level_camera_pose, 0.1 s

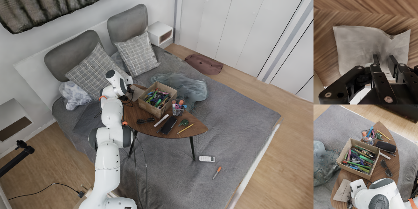R -209 1072 1020, 27 89 36, -83 3 56, 22. Camera 1094, 0 77 64, 100 0 0
R448768505527589536417503556022

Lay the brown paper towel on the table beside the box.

R448768505526589537419500558045
